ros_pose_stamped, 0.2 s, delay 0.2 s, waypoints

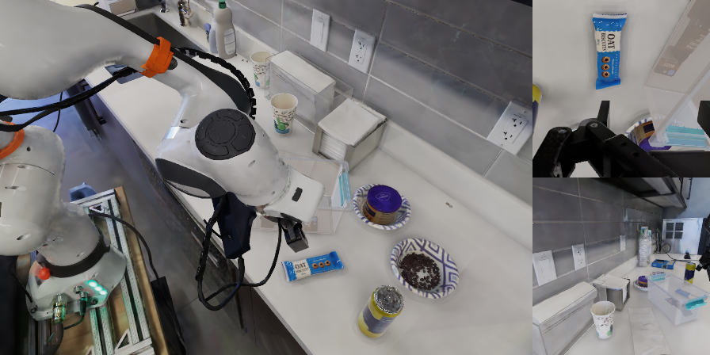R 432 -204 184, 39 8 -92, 16 97 15, 80. Camera 213 -518 758, 29 59 -75, 90 -44 0
pose: {position: {x: 0.4319, y: -0.2038, z: 0.1835}, orientation: {x: 0.096, y: 0.974, z: 0.058, w: 0.196}}
gripper: {position: 0.0803}

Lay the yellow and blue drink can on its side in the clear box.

pose: {position: {x: 0.4160, y: -0.2956, z: 0.1557}, orientation: {x: -0.025, y: 0.936, z: 0.082, w: 0.342}}
gripper: {position: 0.0878}
